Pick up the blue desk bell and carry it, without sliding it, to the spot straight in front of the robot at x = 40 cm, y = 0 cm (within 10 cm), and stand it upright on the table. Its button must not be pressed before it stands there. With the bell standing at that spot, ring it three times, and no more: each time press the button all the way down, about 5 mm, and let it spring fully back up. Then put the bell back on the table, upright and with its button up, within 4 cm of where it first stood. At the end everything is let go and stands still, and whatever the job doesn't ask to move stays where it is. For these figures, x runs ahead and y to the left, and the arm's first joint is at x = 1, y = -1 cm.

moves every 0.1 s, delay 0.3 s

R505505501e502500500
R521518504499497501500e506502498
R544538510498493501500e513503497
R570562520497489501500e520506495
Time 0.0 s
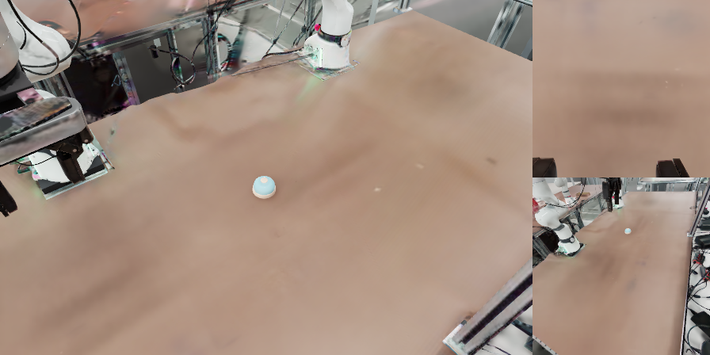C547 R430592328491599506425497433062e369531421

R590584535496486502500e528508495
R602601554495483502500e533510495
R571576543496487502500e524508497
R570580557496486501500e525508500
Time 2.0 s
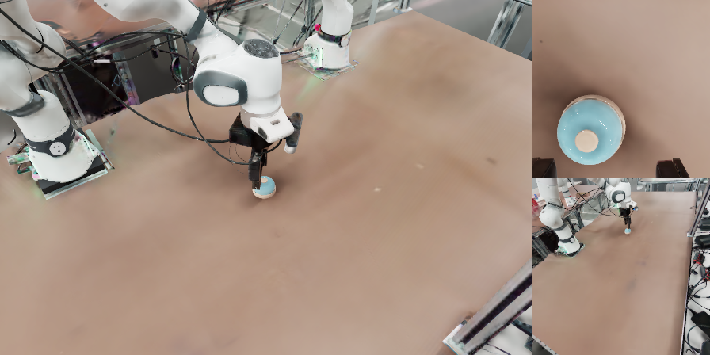C547 R496680420499600501483501402062e400542425

R498497499
R498497500
R498498500
R498499500
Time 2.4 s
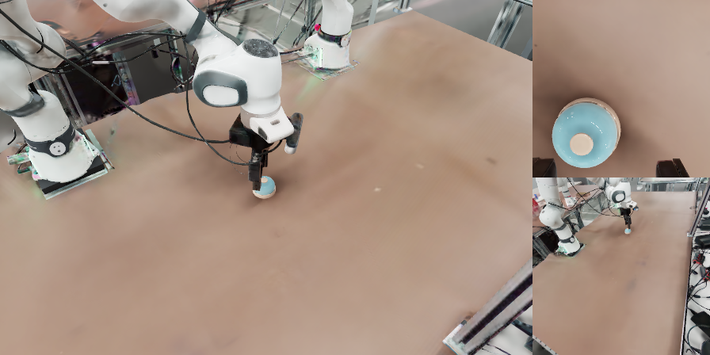C547 R496680419500600500482500402062e400542425

R498500500
hold
hold
hold
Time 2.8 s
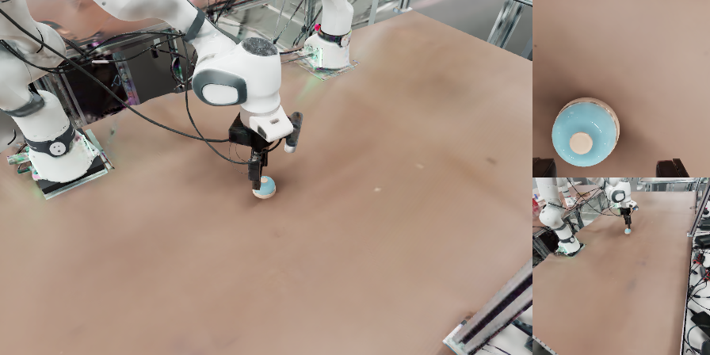C547 R496680419500600500482500402062e399542425

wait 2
R502503504
R503507507
R505516514500498500500
R507523519
R509526521
R509529516501498500500
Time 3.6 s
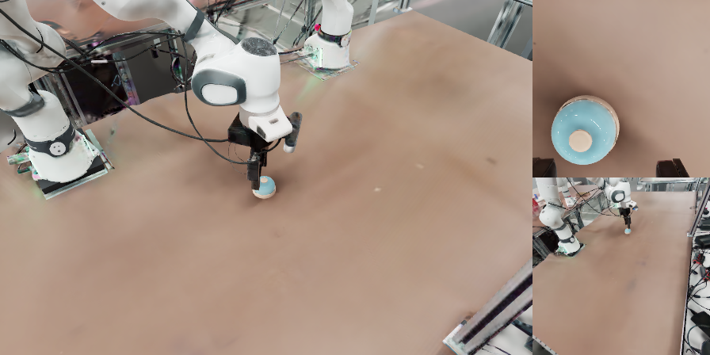C547 R496680420500600499482499402062e399542425

R508528509
R507525504
R507522501501499500500
R507519501
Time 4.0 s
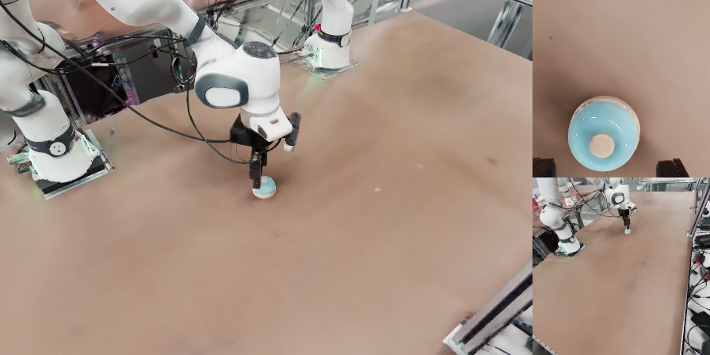C547 R496685425500600499484499401062e402544425

R508516501
R508516501
R508516501
R508516501
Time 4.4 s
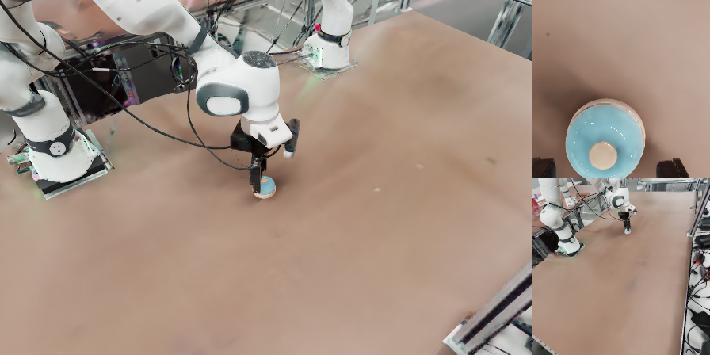C547 R496690425500600500485500401062e404546424

R508514502
R508511502
R509509501
R509508501
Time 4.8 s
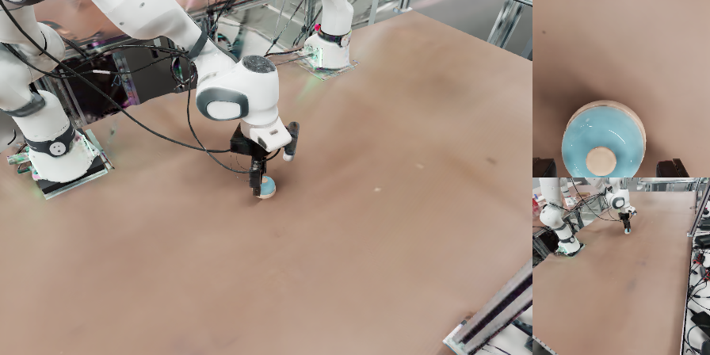C547 R496692425500600500485500401062e405547424

R509507501
R509507501
R508507501
R507506501
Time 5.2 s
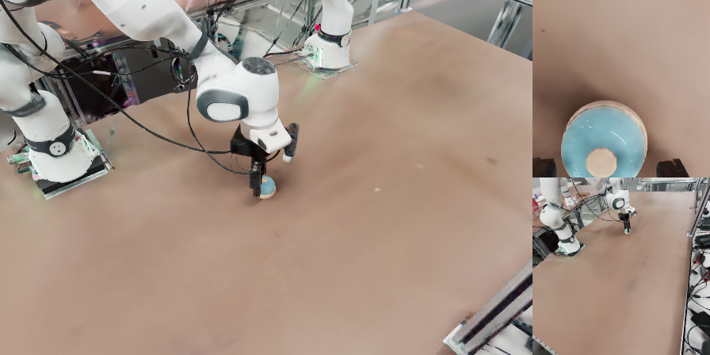C547 R496693425500600500485500401062e406547424

R504504500
R502501499
hold
R499498499
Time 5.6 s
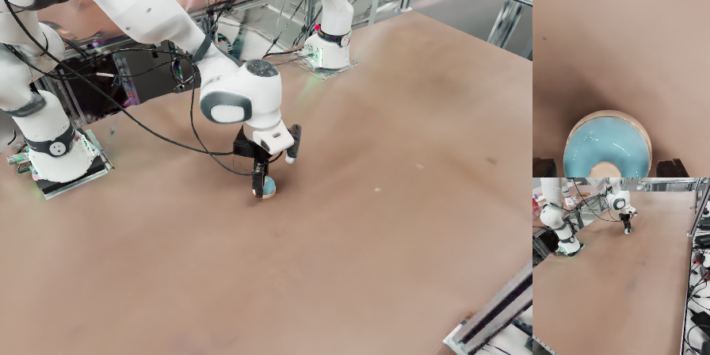C547 R498695425500600500485500401062e408549424

R498498500
R498498500
R498498500
R498498500
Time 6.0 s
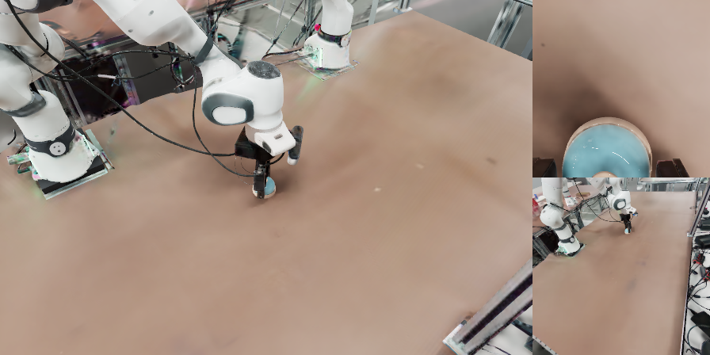C547 R499695425500600500485500401062e409549423

R498498500
R498498500
R498498500
R498498500500499501460
R498498500500499501460
R498498500500499501460
R497498500500499501460
R497491500500499501460
R498485500500499501460
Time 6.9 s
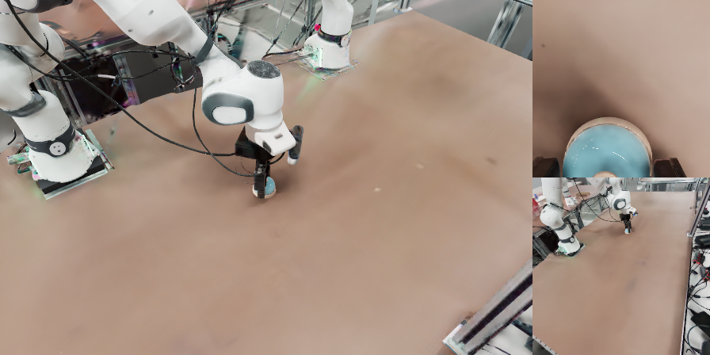C547 R499695425500600500485500401059e408549423

R493469497500500500490
R489456494500501500490
R476460486501503500490
R463469480501505500490
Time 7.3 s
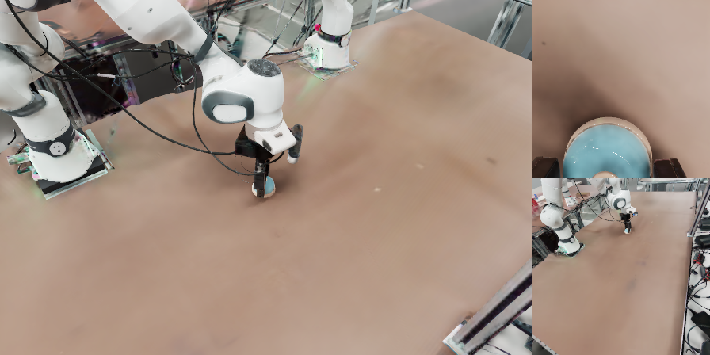C547 R498693425500600499485499401059e407548424

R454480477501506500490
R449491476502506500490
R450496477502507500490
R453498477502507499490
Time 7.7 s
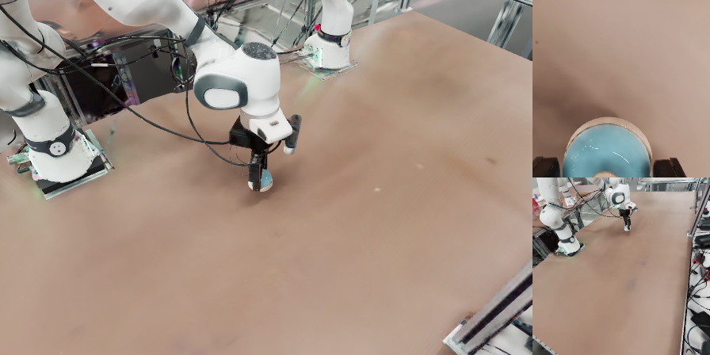C547 R495683420500600498481498402059e400542425

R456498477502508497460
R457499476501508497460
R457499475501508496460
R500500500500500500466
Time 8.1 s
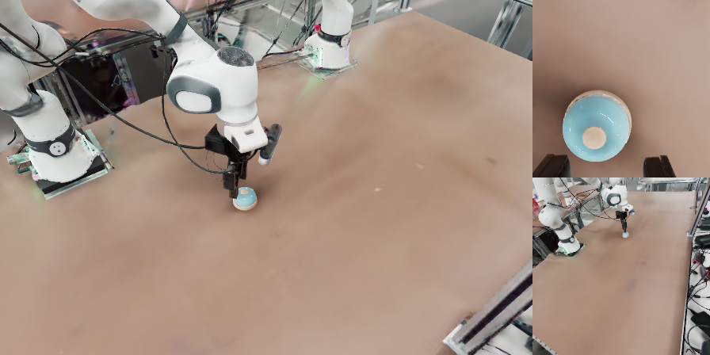C547 R481682412496600499473498404044e392537425

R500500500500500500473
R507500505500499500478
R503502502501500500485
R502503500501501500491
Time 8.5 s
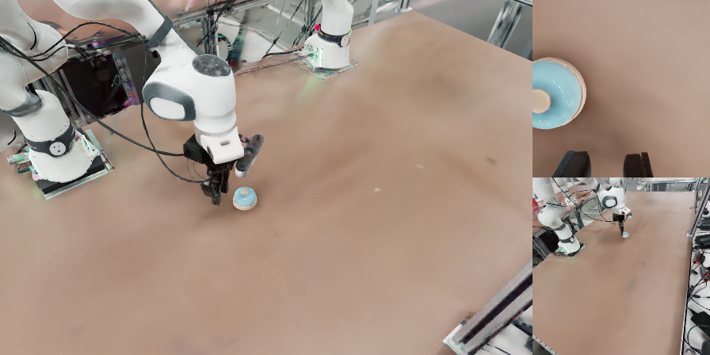C547 R472681406496600499468498405018e387535426

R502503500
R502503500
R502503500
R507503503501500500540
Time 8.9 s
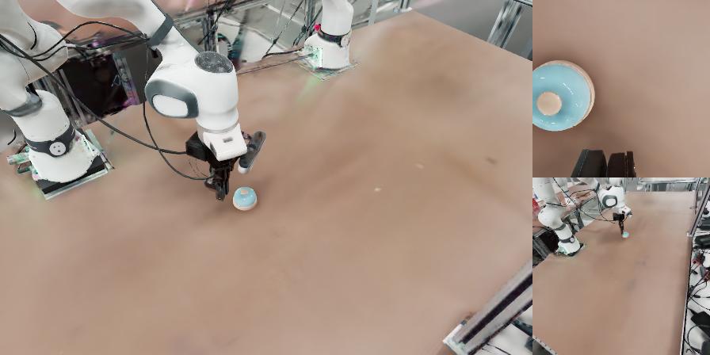C547 R473681407496600499469498405000e387535426

R512503506501500500540
R524503513501498499540
R533503519501496499540
R531503519501496499540
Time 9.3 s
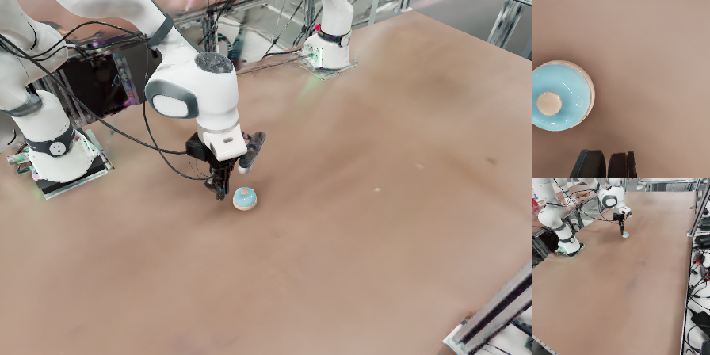C547 R473681407496600499469498405001e387535426

R528509517501497499540
R523513512501497500535
R520515509500498500529
R517513506500498500523
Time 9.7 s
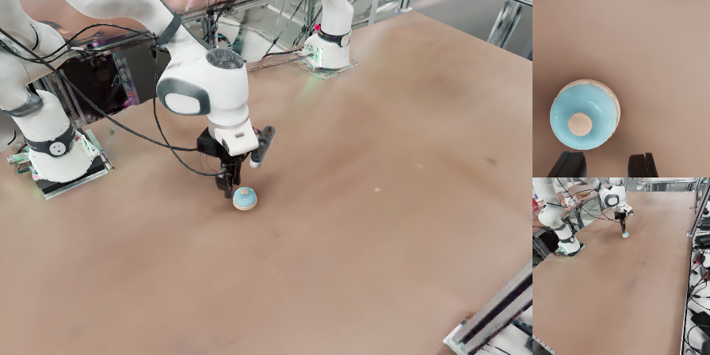C547 R480681411498600500472499404030e391537426

R513513504500499499516
R510512503500499499510
R508512501
R509513501
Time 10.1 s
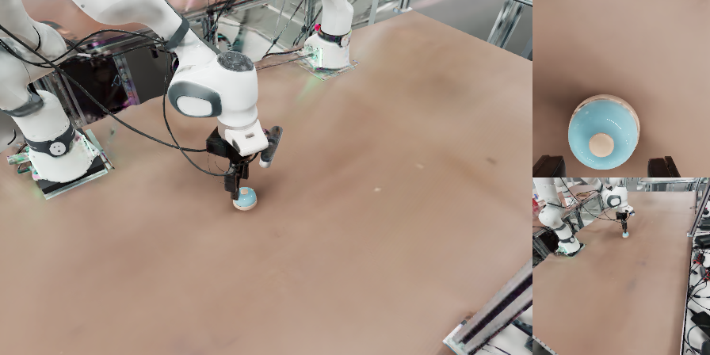C547 R483684414498600500475500403056e395539425

R509512500
R510512500499499497500
R509512500499500497500
R509509500499500497500
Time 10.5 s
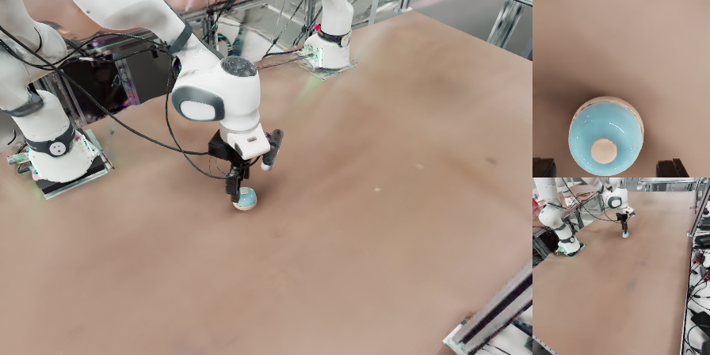C547 R483687415496600501476500403062e397540423

R509507500
R509504499
R509503499
R509503499
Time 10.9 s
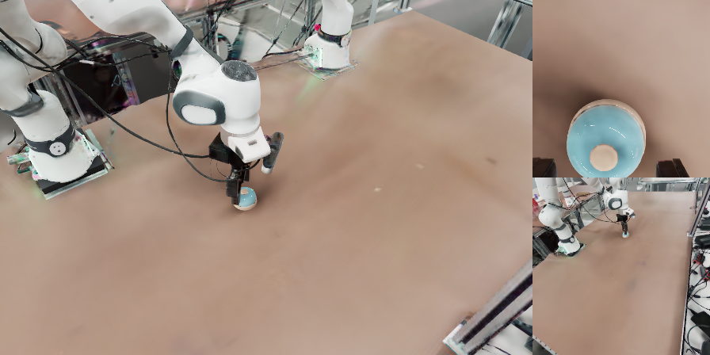C547 R483689415497600501476500403062e398541423

R508503500
R507503500
R505503500
R503502500
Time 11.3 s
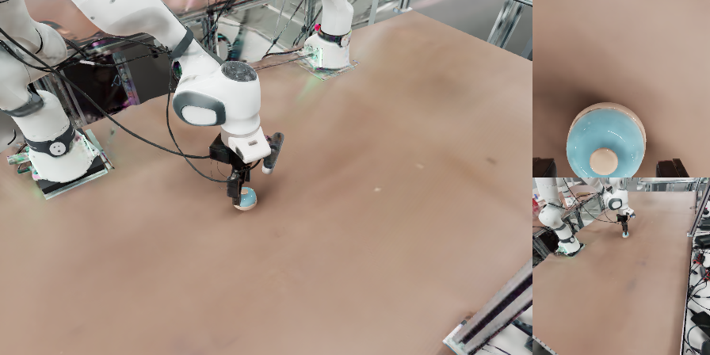C547 R484690415498600500476500403062e398542423

hold
hold
hold
hold
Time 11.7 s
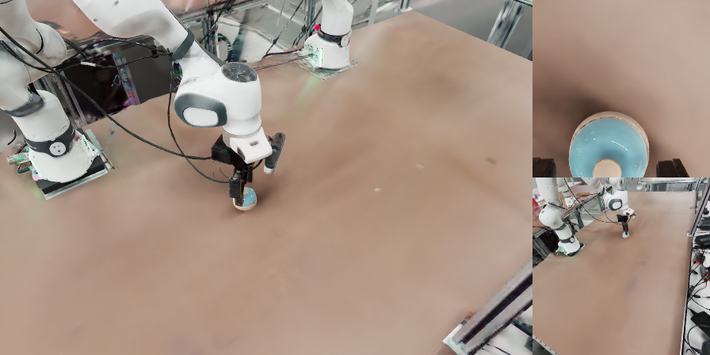C547 R486690415499600500476500403062e399542423

hold
R498503500
R498506500
R497508500
R497508501
R497509501
R498509501
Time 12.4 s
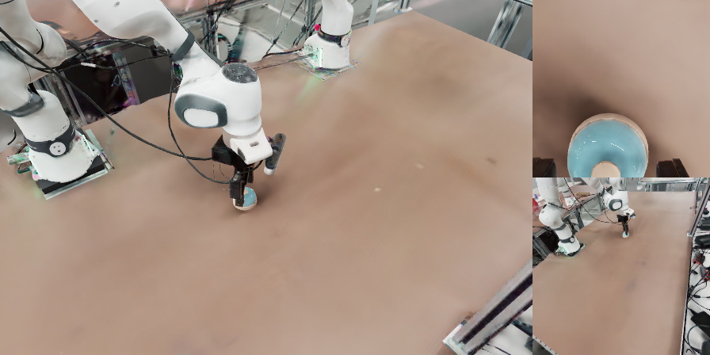C547 R486691414499600500476500403062e400543422

R498509501
R498507501
R499505501
R499502501
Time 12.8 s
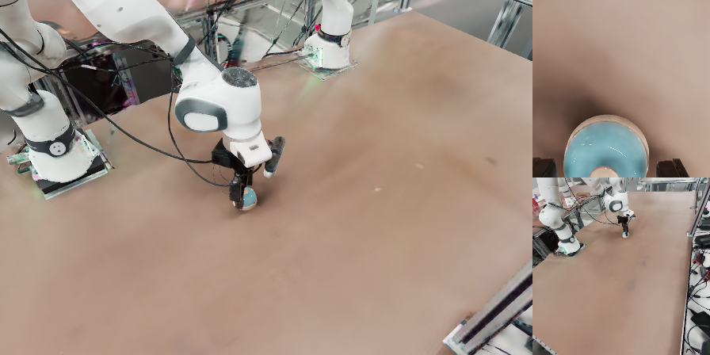C547 R486693414499600500476500403062e401544422

hold
hold
hold
R499500500500500500460
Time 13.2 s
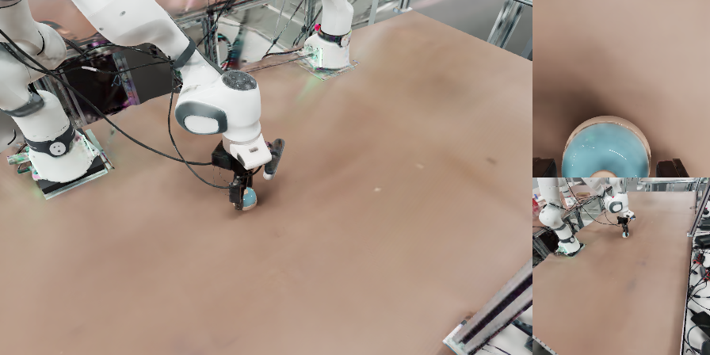C547 R485695415499600500476500403062e402544421

R499500500500500500460
R499499500500500500460
R499499500500500500460
R499493500500500500460
R499487500500500500460
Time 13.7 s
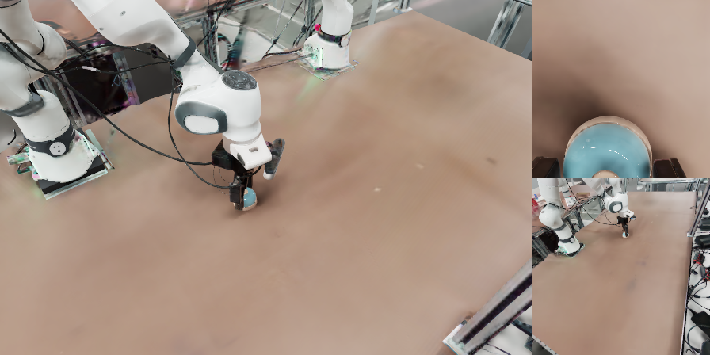C547 R485695415499600500476500403059e402544421

R495472497
R491456495500501500490
R477455488501504501490
R462461483501505502490
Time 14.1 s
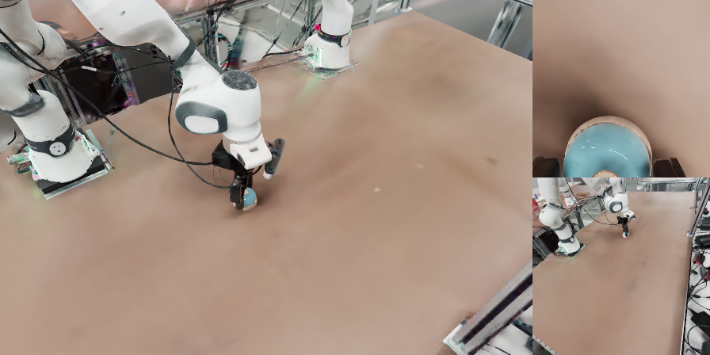C547 R486695415499600500476500403059e402544421

R452470480501505502490
R445481479501506502490
R443488479502506502490
R445491480502506502490
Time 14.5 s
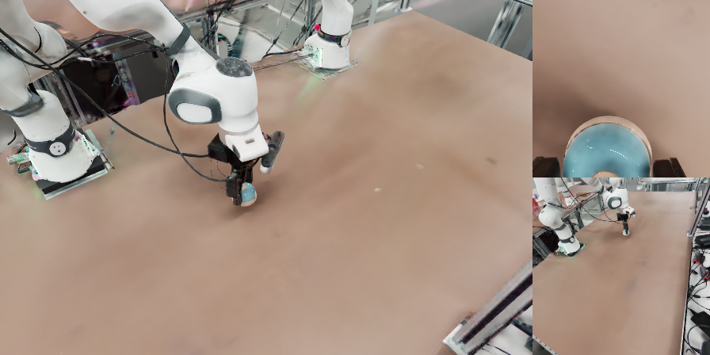C547 R484685410501600499470499405059e395540424

R447492478501507501490
R450492477501507500490
R452492478501507499490
R452492478501508498490
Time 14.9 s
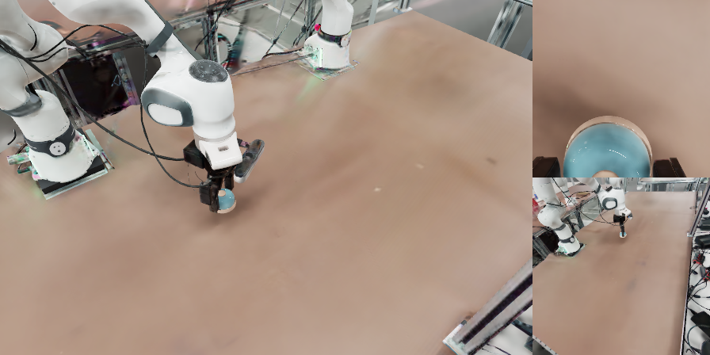C547 R471683402499600500462499407059e387535425

R452492478500508498490
R453492479500508499490
R453492479500509499490
R453493478500509499490
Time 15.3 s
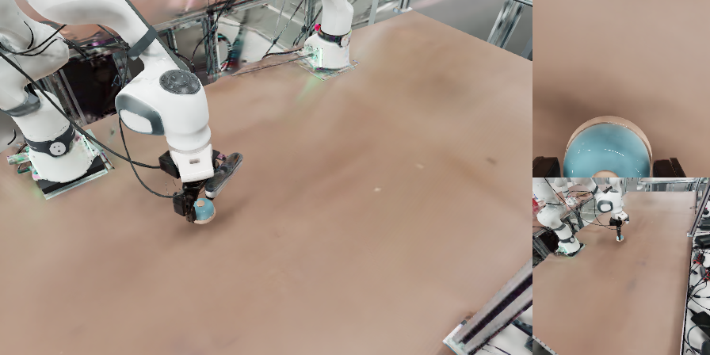C547 R459683394498600500453499412059e382533426

R454493478500509498490
R454493478500510498490
R453493478500510498490
R455493479500510498490
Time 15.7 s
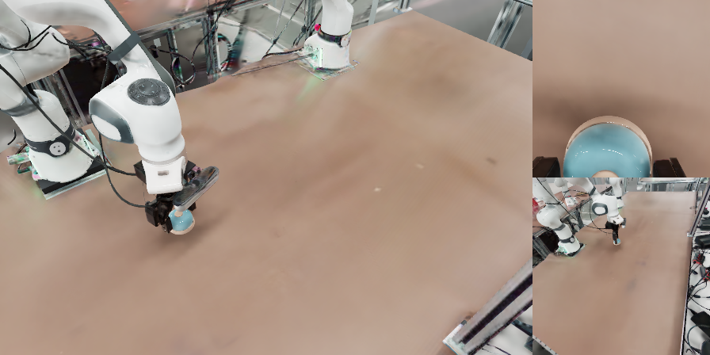C547 R447683386498600500443499418059e376531427

R455493479500511498490
R455494479501511498490
R456494480501511498490
R457500480500511498490
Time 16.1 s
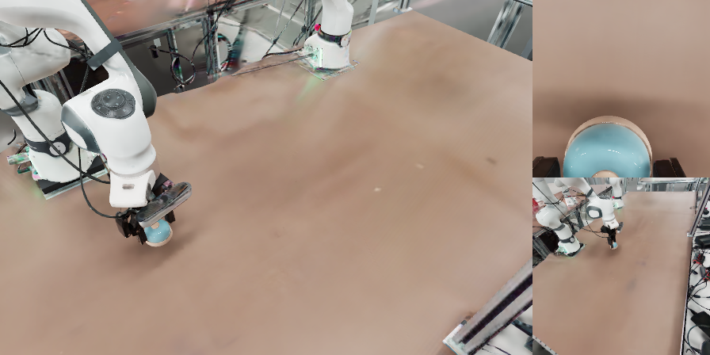C547 R436683378498600500434499425059e372530427

R459505481500510498490
R463508484500509499490
R472507490500506499490
R483512495
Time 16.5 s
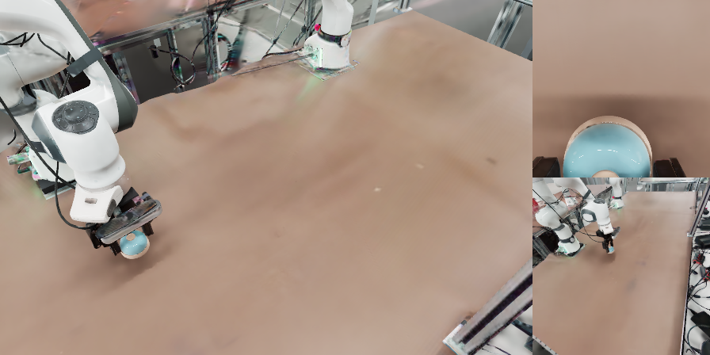C547 R424683370498600501424499434059e369529427

R490517499
R494520501
R494520501
R494517500
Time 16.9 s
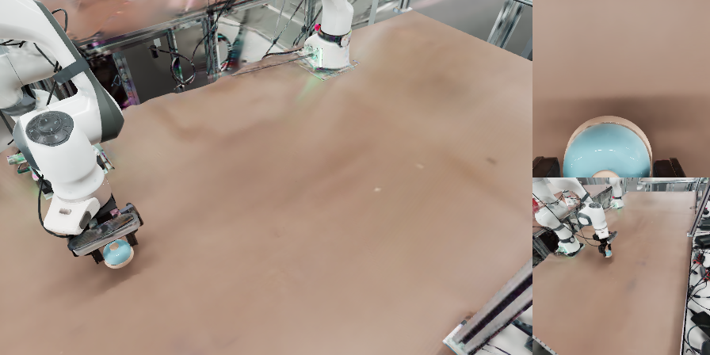C547 R416686365499600500418499442059e368529425

R494513499
R495511498
R495510498
R496510498
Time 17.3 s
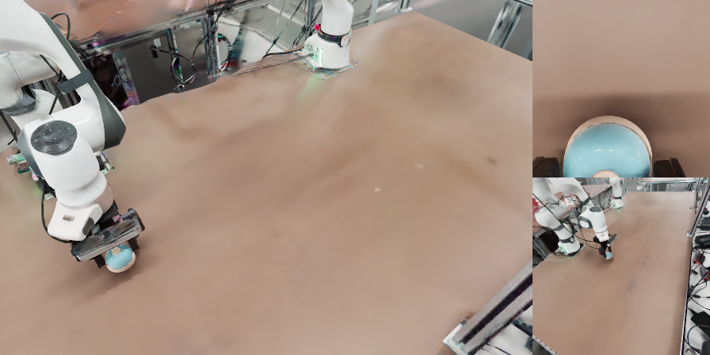C547 R415691365499600500418499442059e371531421

R496510498
R496507498
R496504497
R496502497
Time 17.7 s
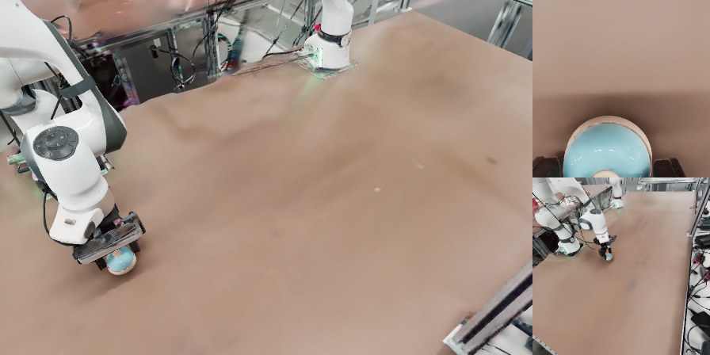C547 R415694366499600500418499443059e372532418

R497500496
R497500496
R497500497
R497500497
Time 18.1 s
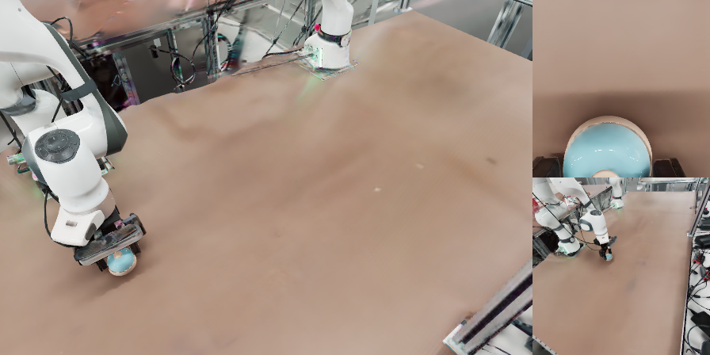C547 R415695366499600500418500443059e373533417

R499500498
hold
hold
R502501501
hold
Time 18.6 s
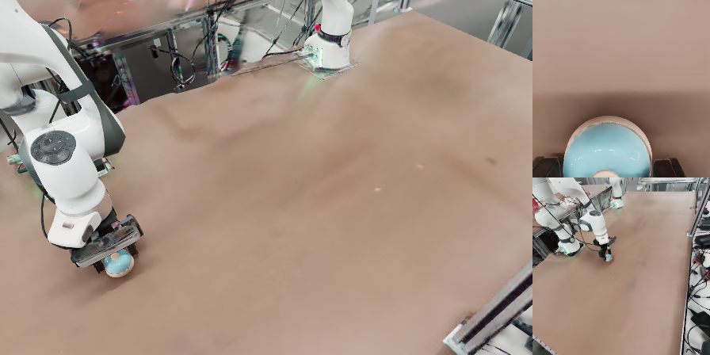C547 R413695365499600500419500442059e373533417

hold
hold
hold
R500500501501501500514
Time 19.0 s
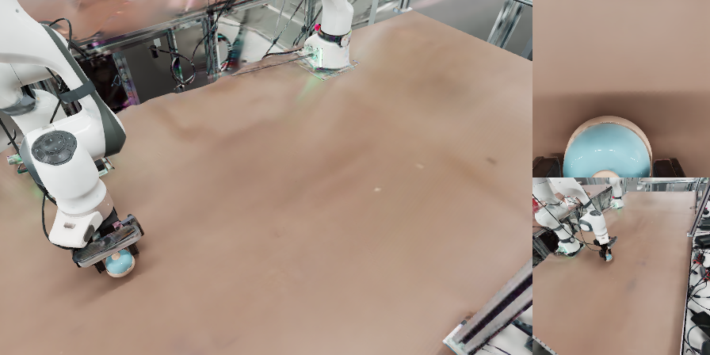C547 R414695365499600500419500441059e373533417

hold
R500487501
R500473501
R499457502
R499443503
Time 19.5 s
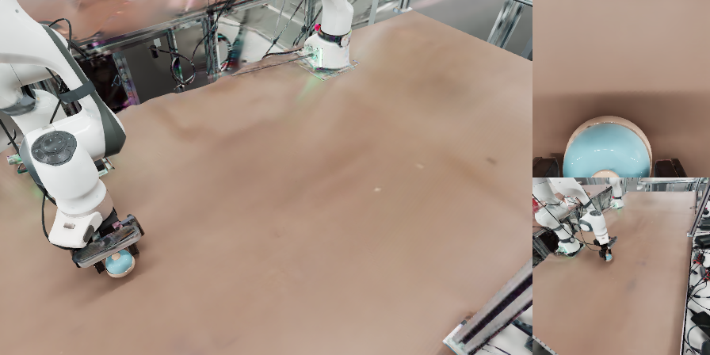C547 R414695365500600500419500441061e372532417

R498454505
R497470507
R495488510
R494501512
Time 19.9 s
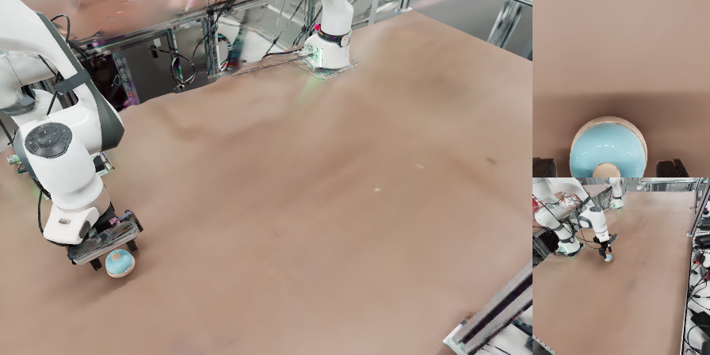C547 R415687363499600500419500442062e369530422

R493507512
R495507510
R496506508
R498503506
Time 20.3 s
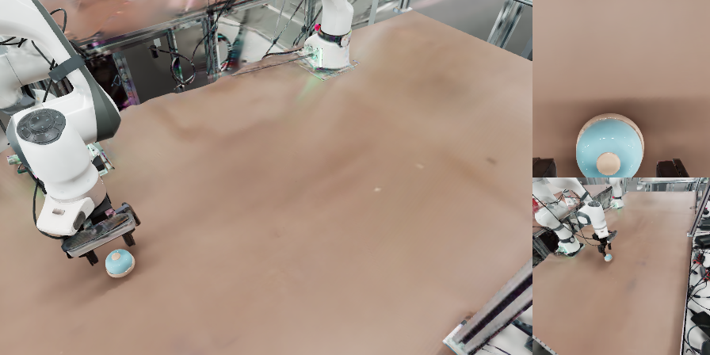C547 R415683363500600500419500441062e366529426

R498502505
R499500504
R499500504
R499500504
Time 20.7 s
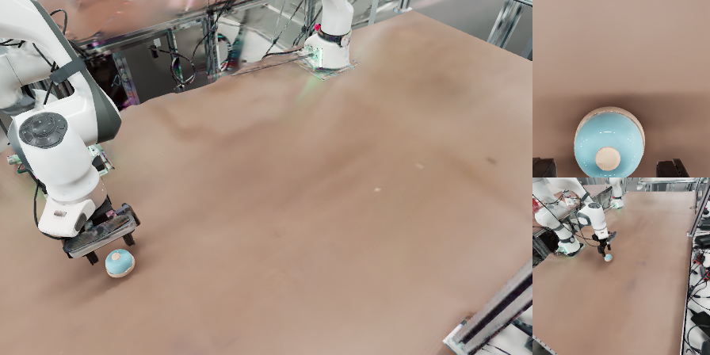C547 R414684364499600501419500441062e367529425

R499500503
R499499503
R500498502
R500497501
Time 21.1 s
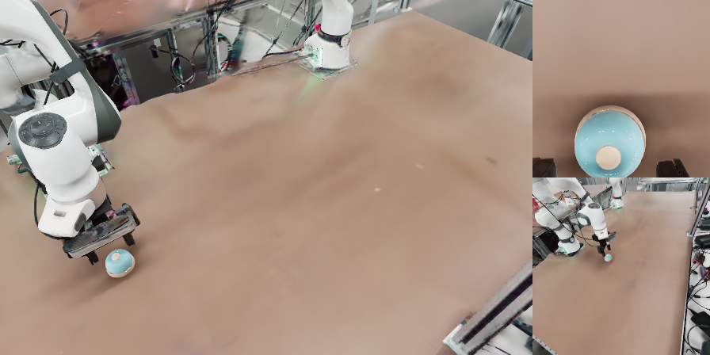C547 R414685364499600501419500442062e367529425

R500497500
R500497500
R500497501
hold
hold
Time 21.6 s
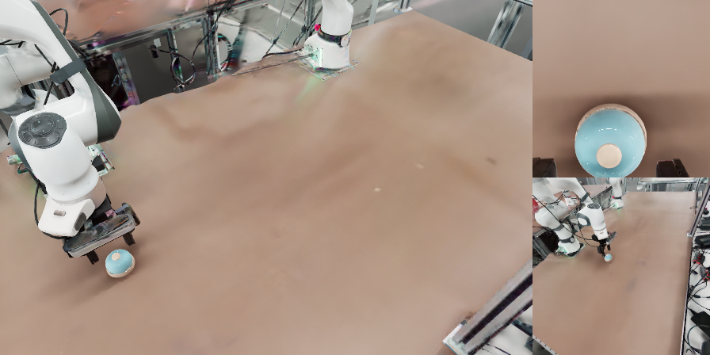C547 R414685365499600501419500442062e367529425

hold
hold
hold
hold
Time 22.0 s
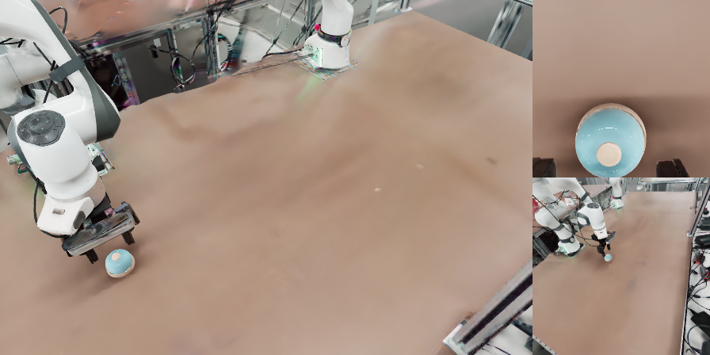C547 R414684365500600501419500442062e366529426

R500501500500500500460
R500501500500500500460
R500502500500500500460
R500502500500500500460
R500503499500500500460
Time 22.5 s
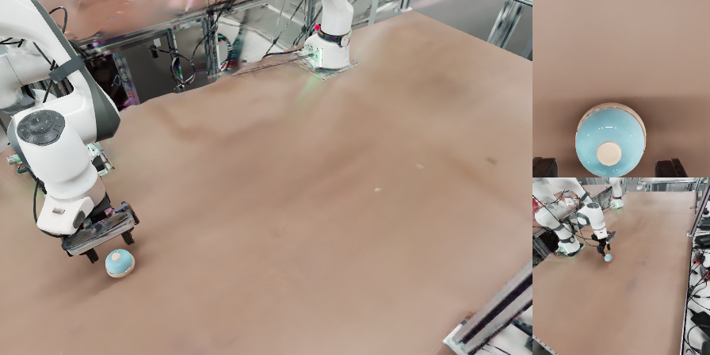C547 R414684365500600501419500442057e366529426

R500503499500500500460
R500505499500500500466
R500506499500500500473
R500508498500500500480
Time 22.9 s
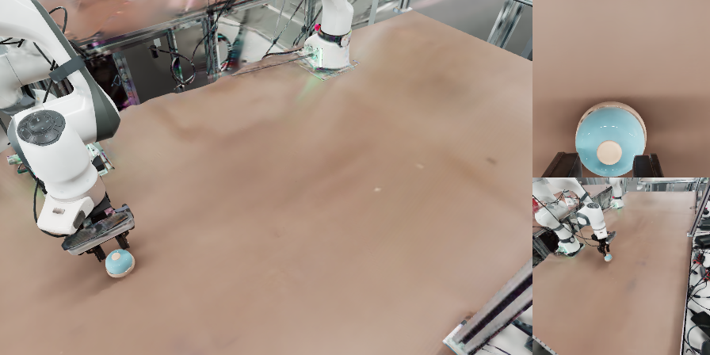C547 R414684365500600501419500442030e366529426

R500511498500500500486
R501513497500500500493
R501515497
R502514496
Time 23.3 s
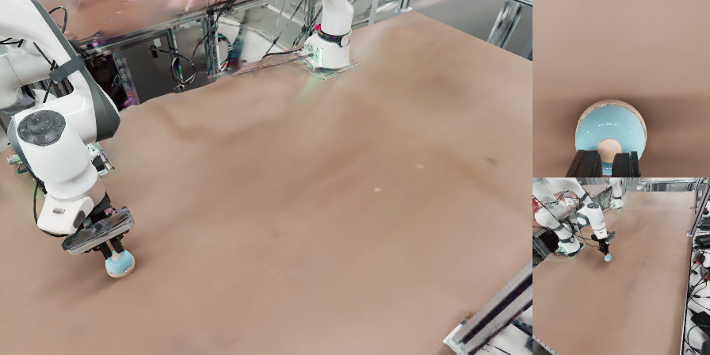C547 R413684365499600501419500442007e366529426

R502511496
R502509496
R502507495
R502507495
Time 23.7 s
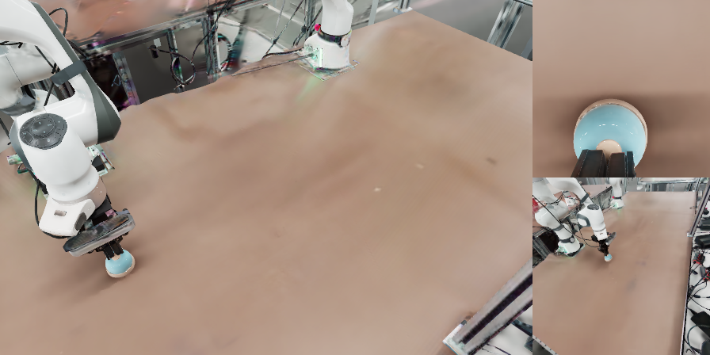C547 R413686366499600501419500442000e367529425

R502507495
R501506496
R501505496
R501503497
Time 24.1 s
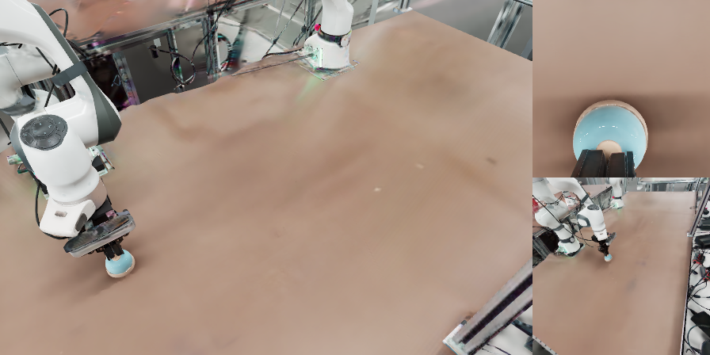C547 R413687366500600501419500442000e367529424

R501503497
R500503497
R500503498
R499503499
